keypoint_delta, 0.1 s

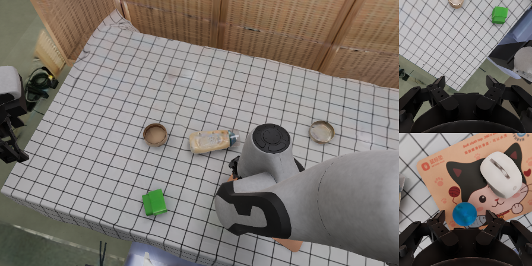R 132 822 246, 0 100 1, 56 1 -83, 85. L -396 600 289, 3 100 -2, 38 -3 -92, 85. Camera 860, 0 89 46, 100 0 0

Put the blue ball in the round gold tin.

R500500500503500496498500503 L500500500502500495498500504
